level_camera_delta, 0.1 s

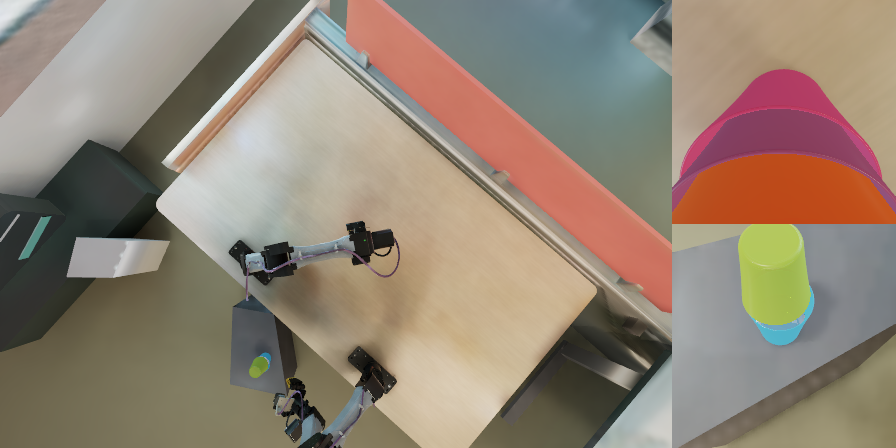R -220 1447 -644, -67 70 26, 34 -3 94, 83. L 77 1196 -9, 0 100 0, 19 0 -98, 92. Camera 1300, 0 100 5, 100 0 0

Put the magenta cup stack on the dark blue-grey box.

R500500500500500500501 L499518500500499501501
